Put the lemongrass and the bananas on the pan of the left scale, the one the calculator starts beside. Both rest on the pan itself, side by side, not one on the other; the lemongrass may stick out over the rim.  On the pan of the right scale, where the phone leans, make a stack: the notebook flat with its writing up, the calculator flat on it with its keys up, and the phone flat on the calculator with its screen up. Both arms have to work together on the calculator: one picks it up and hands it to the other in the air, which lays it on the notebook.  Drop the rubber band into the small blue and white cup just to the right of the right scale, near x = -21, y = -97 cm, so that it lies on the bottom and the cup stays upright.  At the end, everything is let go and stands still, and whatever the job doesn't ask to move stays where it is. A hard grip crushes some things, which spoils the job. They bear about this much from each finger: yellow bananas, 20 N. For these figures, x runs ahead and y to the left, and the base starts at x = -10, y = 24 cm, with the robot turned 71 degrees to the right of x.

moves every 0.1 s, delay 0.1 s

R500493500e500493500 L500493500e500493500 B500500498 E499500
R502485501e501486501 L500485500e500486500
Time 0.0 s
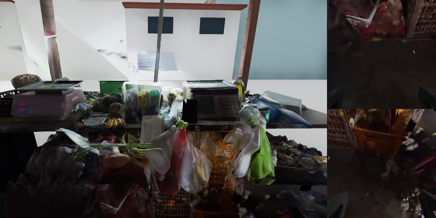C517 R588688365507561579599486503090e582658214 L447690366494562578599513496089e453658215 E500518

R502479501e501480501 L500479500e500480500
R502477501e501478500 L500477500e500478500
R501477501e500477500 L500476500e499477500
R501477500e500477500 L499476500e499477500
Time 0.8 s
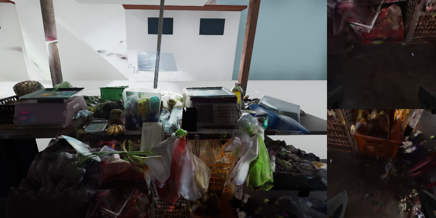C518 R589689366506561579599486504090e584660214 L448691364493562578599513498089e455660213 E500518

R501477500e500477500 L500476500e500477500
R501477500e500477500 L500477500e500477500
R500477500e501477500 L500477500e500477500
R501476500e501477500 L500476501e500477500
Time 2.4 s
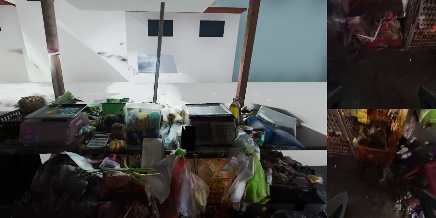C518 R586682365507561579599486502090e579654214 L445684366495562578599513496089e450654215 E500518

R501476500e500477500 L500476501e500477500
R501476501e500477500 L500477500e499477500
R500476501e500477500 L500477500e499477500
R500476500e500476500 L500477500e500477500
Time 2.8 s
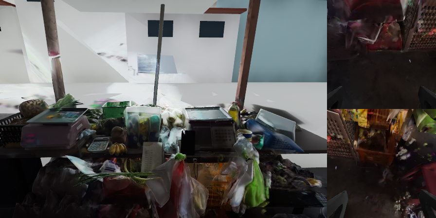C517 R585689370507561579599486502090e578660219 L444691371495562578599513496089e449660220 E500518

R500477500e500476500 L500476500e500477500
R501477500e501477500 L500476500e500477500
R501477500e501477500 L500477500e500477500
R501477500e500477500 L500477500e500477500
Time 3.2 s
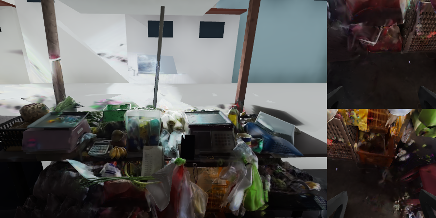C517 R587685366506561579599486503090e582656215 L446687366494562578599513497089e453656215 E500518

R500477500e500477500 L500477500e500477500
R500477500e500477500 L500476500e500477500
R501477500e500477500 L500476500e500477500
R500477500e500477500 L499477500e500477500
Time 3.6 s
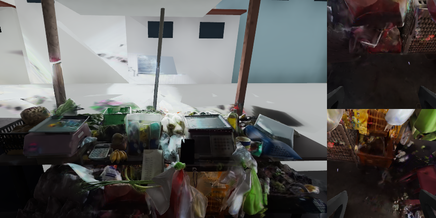C517 R589687364506561579599486503090e584659213 L448690364494562578599513497089e455659213 E500518

R501477500e500477500 L499476500e499477500
R501477500e500477500 L500476500e500477500
R500477500e500477500 L500476501e500477500
R500477500e500477500 L500476501e500477500
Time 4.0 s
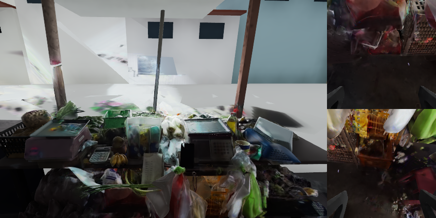C518 R590688365507561579599486502090e583659214 L450690367495562578599513496089e454659216 E500518

R501477500e500477500 L500477500e500477500
R501477500e500477500 L500477500e500477500
R501477500e500477500 L500477500e500477500
R500477500e500477500 L500477500e500477500
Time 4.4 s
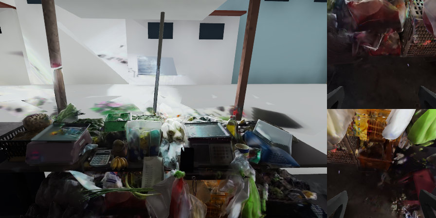C517 R585687363508561579599486501090e577658212 L444689366495562578599513495089e448658215 E500518

R500476501e500477500 L500477500e500477500
R500476501e500477501 L500477500e500477500
R501477500e500477500 L500476500e500477500
R501477500e501477500 L500477500e499477500
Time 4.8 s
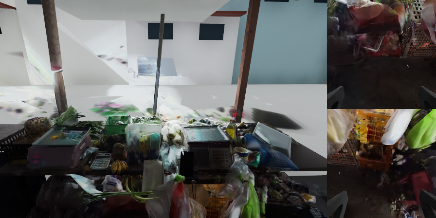C518 R588687368506561579599486503090e583658216 L447689367494562578599513497089e454658216 E500518

R500477500e500477500 L500477500e500477500
R500477500e500477500 L500477500e500477500
R500477500e500477500 L500477500e500477500
R501477500e500477500 L500477500e500477500
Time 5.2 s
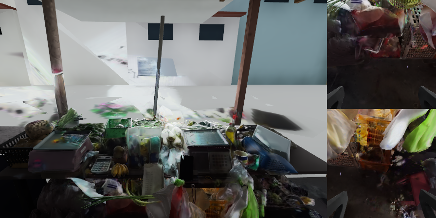C517 R585687365507561579599486502090e578658214 L444689366495562578599513496089e449658215 E500518

R501477500e500477500 L500477500e500477500
R500477500e500477500 L500477500e500477500
R500477500e500477500 L500477500e500477500
R500483500e500483500 L500482500e500483500
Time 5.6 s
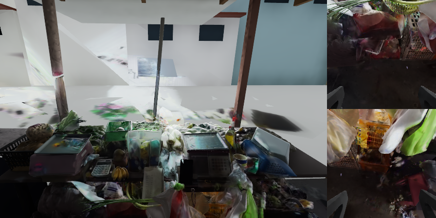C518 R588687367506561579599486503090e582659215 L447689367494562578599513497089e453659216 E500518

R500490500e500490500 L500489500e500490500
R501495500e500495500 L500495500e500495500
R501497500e500496500 Le500496500
R500498500e500497500 Le500497500
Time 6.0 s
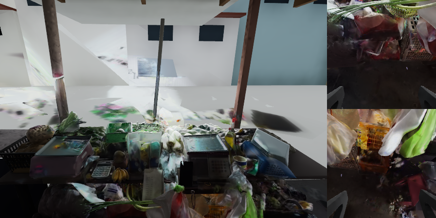C517 R589687366507561579599486503090e583659215 L448689367494562578599513497089e454659215 E502524

R500498500e500497500 Le500497500
hold
R500498500 L500498500
R500498500 L500498500
R500498500 L500498500
R500498500 L500498500
L500498501
R500498500
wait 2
R500498500
R500498500
R500498500
R500498500 L500498500
R500498500 L500498500 E550645
R500498500 E550645
L500498500 E524600
R500498500 E500527
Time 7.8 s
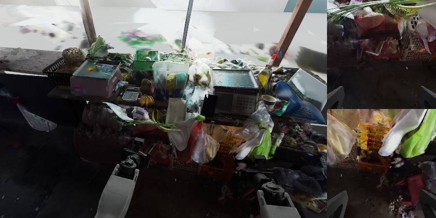C541 R606682351520560577598486486090e574654203 L467684375508562578597513480089e447654225 E510543

R500498501 L500498500
R500498500 L500498500
R498494494 L500498496502505507500
R495491488500500501500 L502498492503511515500
R493487480501500502493 L499497488505517523494
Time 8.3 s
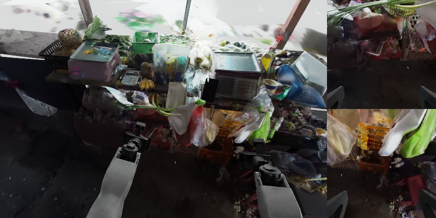C547 R606679347520560577598486485090e573653198 L471684372508561578594522473089e441653224 E510547

R493487475500500503493 L496497486506519527494
R491486474500499503493 L495497485506521529493
R490485475500499503500 L497497484506523531500e436478505
R491485475500500503493 L499496482506524531494e437474509
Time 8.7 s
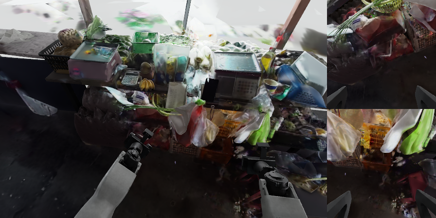C547 R603674337518560578598489486078e571653190 L471684367508559581572553455080e422648224 E510547

R491485475501500503495 L499496481506525532500e437471512
R490486475501499503493 L500496479504525531494e438468515
R490486474500499503500 L500496477502525530500e441465519
R491486474500500503493 L501495475498525526494e444463522
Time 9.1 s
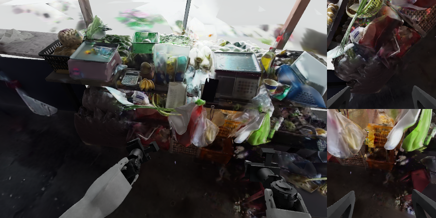C547 R599668328515560578599493486069e569651180 L473686359511559580535573441072e404640228 E510547

R491484475 L500492474496524524500e449462524
R490485475500500503493 L501492469489522518493e455462525
R490485475500499503500 L503493464483519514494e462465525
R491485475501499503494 L505492461476515508491
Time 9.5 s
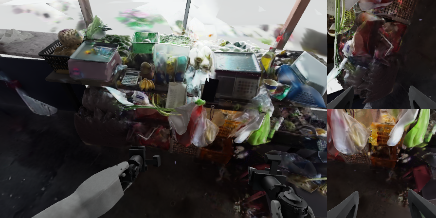C547 R596662318513560579599496486059e566649171 L476687344518575564499565424063e390629236 E510547

R491485475501500503500 L506489463472511503494
R493489479500500502495 L506490472477507500495
R493491484e502492483 L505490482485506500500
R497495492e505494491 L503495490492503500500
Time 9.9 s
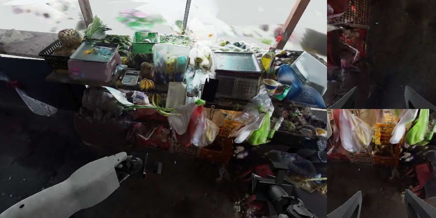C547 R592658310510560579599501487052e564647164 L478684333522591535487538408055e383622244 E510547

R501497497 L501498494497501500500e502500499
L501498500e502502497
hold
L503498499
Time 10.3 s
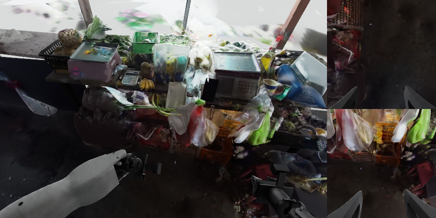C547 R592658309510560579599500488052e565646162 L477684331522592531487535407055e383622244 E510547

L502498499
L501498499
L501498499
L501498500
L501498500
R499498500 L500498500
L499498500
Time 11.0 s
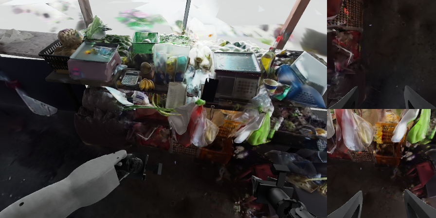C547 R592658309510560579599500487052e565646163 L478684331522592531486535407055e384622245 E510547

L500498500
L500498501 B505500500
L499498501 B510501500
B515501500
B518502500
B519502500
B520502501
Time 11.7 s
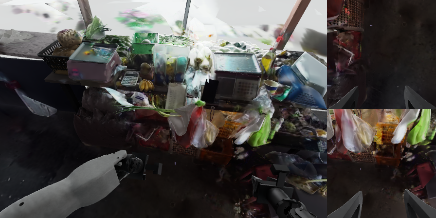C546 R593658312510560579599500488052e566646165 L479684333522592531487535407055e384622247 E510547

R500498500 B520503501
R501498500 B520503501
R501498500 B520503500
B520503500
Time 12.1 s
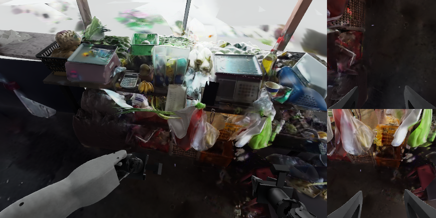C547 R593659308509560579599500488052e568647161 L479685329522592531487535407055e385623241 E510547

B519503500
B519503500
B519503501
R500498500 B520503501
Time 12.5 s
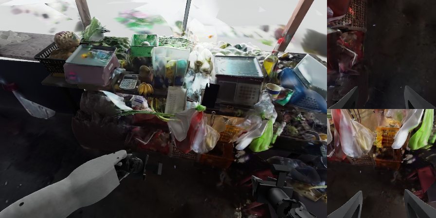C546 R593656311510560579599500487052e566645164 L479683332522592531486535407055e385621246 E510547

B520503500
R499498500 B520503500
B520503500
B520503500
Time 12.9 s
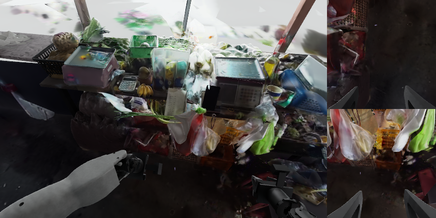C546 R590660310509560579599500488052e564648163 L476686331522592531487535407055e382624243 E510547

B520503501
B520503501
B519503501
R501498500 B519503500
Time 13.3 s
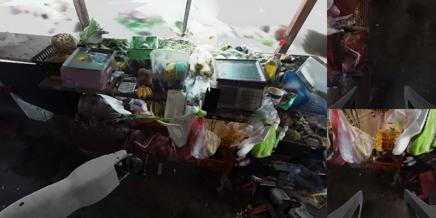C547 R595657313509560579599500488052e569645166 L481683333522592531487535407055e387621246 E510547

B519503500
B520503500
B520503500
B520503501
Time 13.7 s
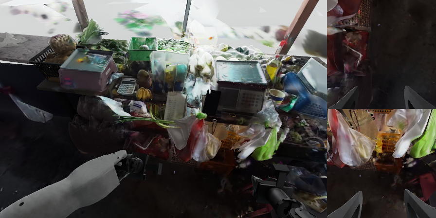C547 R593659309509560579599500488052e567648162 L479686330522592531487535407055e385624243 E510547

B520503501
B520503500
B520503500
B520503500
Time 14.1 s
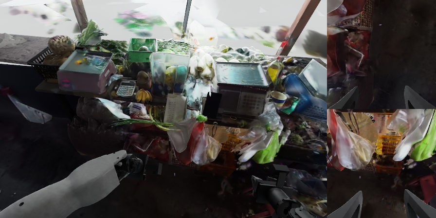C547 R592659313509560579599500489052e568647165 L478685333522592531488535407055e385623245 E510547

B519503501
B519503501
B519503501
B520503500
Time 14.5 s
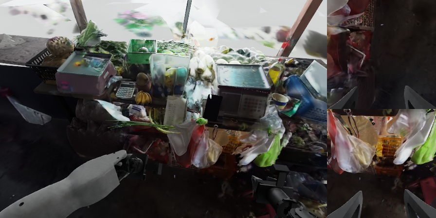C547 R595662310509560579599500488052e569650163 L481688331522592531487535407055e386626244 E510547

B520503500
B520503501
B520503501
B520503500
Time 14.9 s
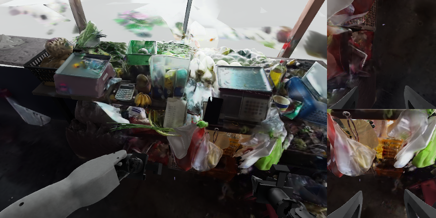C546 R591657310511560579599500487052e563646163 L477684332522592531486535407055e382622247 E510547

B519503500
B519503501
B519503501
B520503500
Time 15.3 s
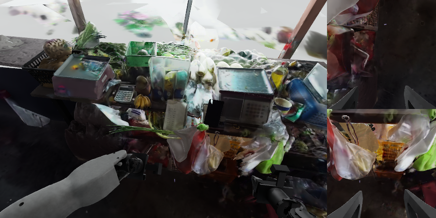C546 R594658311509560579599500488052e568646164 L480684331522592531487535407055e386622244 E510547

B520503500
B520503501
B520503501
B520503501
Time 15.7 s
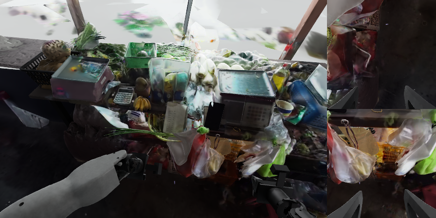C547 R594659311509560579599500489052e569647164 L480685331522592531488535407055e386623243 E510547

B520503500
B520503500
B520503501
B519503501
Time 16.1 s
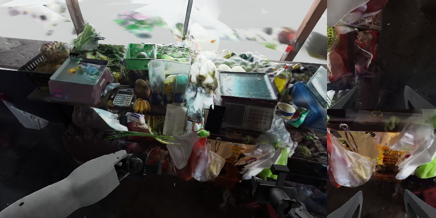C546 R594656312509560579599500488052e568645165 L480683333522592531487535407055e386621245 E510547

B519503501
B519503500
B520503500
B520503501
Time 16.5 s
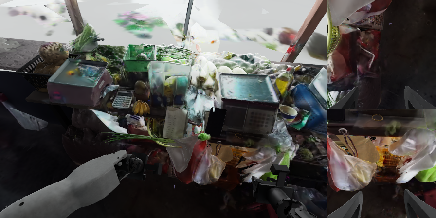C546 R590653310510560579599500487052e562642163 L476680332522592531486535407055e381618246 E510547

B520503501
B520503501
B520503500
B520503500
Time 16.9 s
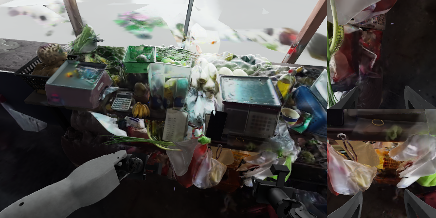C546 R595659313510560579599500487052e568647167 L481685335522592531486535407055e386623249 E510547

B520503501
B519503501
B519503500
R500498500 B519503500
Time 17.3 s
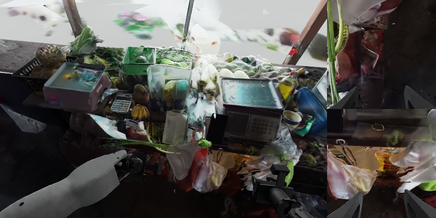C548 R589656308509560579599500488052e563644160 L475682328522592531487535407055e381620241 E510547

B519503501
B520503501
B520503500
B520503500
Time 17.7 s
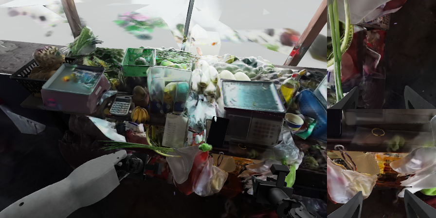C547 R591657311509560579599500488052e565646164 L476684331522592531487535407055e382622244 E510547

B520503501
R500498500 B520503501
B520503501
B520503500
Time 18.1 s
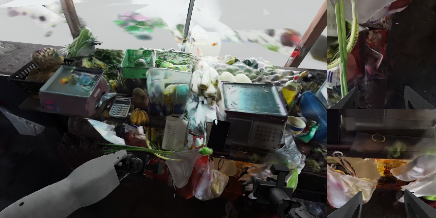C546 R594657312509560579599500488052e568646165 L480684333522592531487535407055e386622246 E510547

B519503500
B519503501
B519503501
B520503500
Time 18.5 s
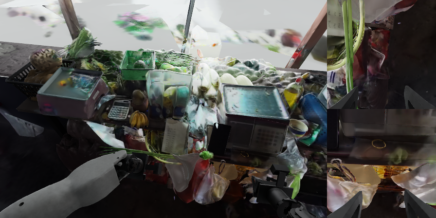C547 R592659310509560579599500489052e567648163 L478686330522592531488535407055e384624243 E510547

B520503500
B520503501
B520503501
R499498500 B520503500
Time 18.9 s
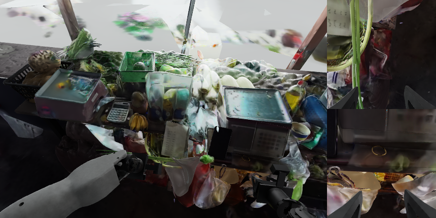C546 R594659309509560579599500489052e569647161 L480685329522592531488535407055e386623241 E510547

B520503500
B520503501
B519503501
B519503501
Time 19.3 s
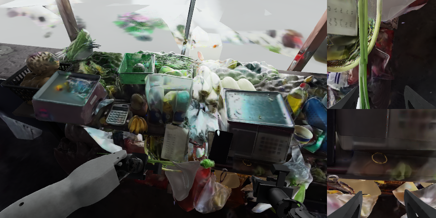C547 R593656311509560579599500488052e567644163 L479682331522592531487535407055e385620244 E510547

R500498500 B519503500
B519503500
B520503501
B520503501
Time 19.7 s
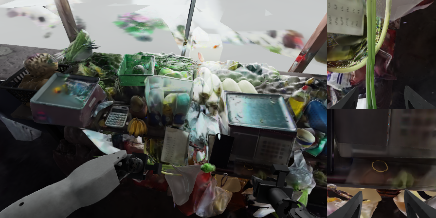C547 R592660308510560579599500487052e565648162 L478686330522592531486535407055e383624244 E510547

B520503500
B520503500
B520503501
B520503501
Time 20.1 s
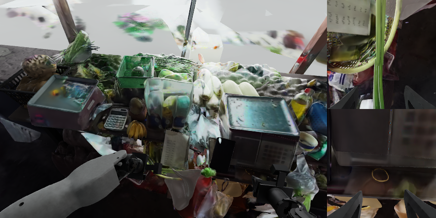C547 R592658310509560579599500488052e566646163 L478684330522592531487535407055e384622243 E510547

B520503501
B514503500
B509502500
R501498500 B505502500
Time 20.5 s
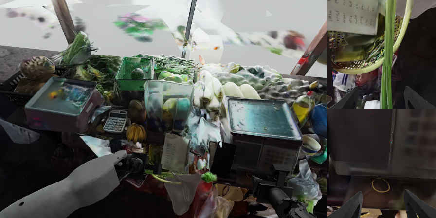C546 R590655312510560579599500488052e563643165 L476681334522592531486535407055e381619247 E510547

hold
hold
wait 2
R499506503500501502500 L499509501500501500500
R499514505500502503500 L498519502
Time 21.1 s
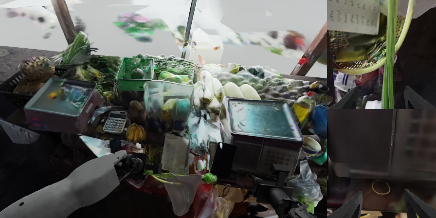C546 R595661308510560579599500488052e567649162 L481687329523592531486535407055e387625243 E510547

R498522507500502504500 L497530503499502500492
R498524509501502504500 L498537501499503500492
R499519508501501503500 L499534502500502500494
R499514507 L500528503
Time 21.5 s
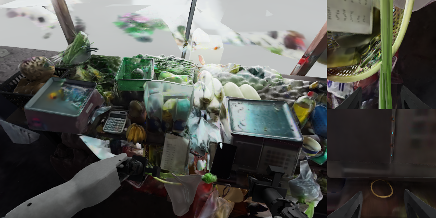C546 R595670311509560579599505485052e565650163 L479700331523592530483534408046e389628242 E510547

R500509507 L503520504
R500508507 L505517505
R500506506e508500504 L505512504
R500504504e508499502 L505507505
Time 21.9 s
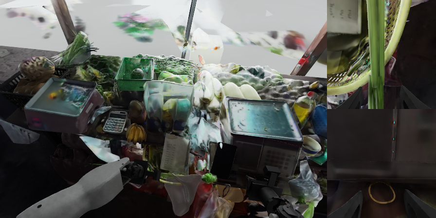C546 R595673313509560580599506484052e565650165 L480709331524593529483533407045e392631241 E510547

R499503502 L503502504
R501503500 L501499503
R500502500 L501498501
R500502500
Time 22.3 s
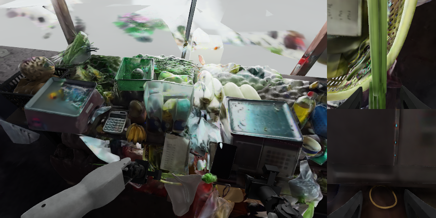C546 R595673314509559580599505485052e566650165 L481710332524593530483534408045e394632242 E510547

R500503499
R500503499
R500502499
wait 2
R500501499499501500494 L501499500500500500494
R500501499499501500494 L500499500500500500494
R499500500499500500488 L500498500500500500488
R500499499499500500488 L500498500500500500488
R502499499499501500488 L499498500500500500488
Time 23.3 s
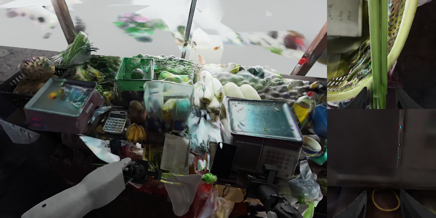C546 R593673315507559580599507486033e566651166 L481710333524593530483534408026e394632242 E510547

R503500499499501499488 L500498500500500500488
R504499498499501499488 L500498500500500500488
R504499498499501499494 L500498500500500500489
R504499499500501499494 L500498500499500500491
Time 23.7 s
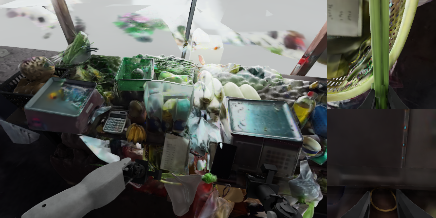C546 R593673315507559580599507486032e566651166 L481710333524593530483534408010e394632242 E510547

R504499499500501499494 L500498500499500501494
R504499499500501499504 L500498501500500500495
R504499499 L500498501500500500495
R503495498 L499492499500500500504
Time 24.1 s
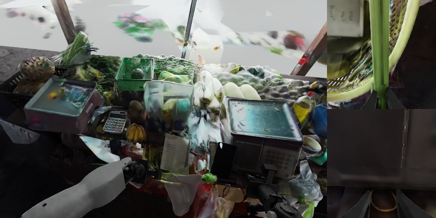C546 R593673315507559580599507486032e566651166 L481709333523592530482534408010e394632242 E510547

R503490496 L500484499
R503484495 L499474500
R501478495 L496466503
R500470496 L490460508504501499500
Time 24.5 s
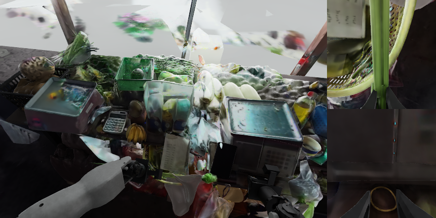C546 R595673312510562578599505484032e566650165 L481703332523593529482534408010e391629242 E510547

R500463497503499501500 L487457511506501499500
R503459496504499501500e513496495 L482457511507501499500
R503459495504498501500e516495494 L481457510508501499500
R504465495503498500500 L483467506506501499500
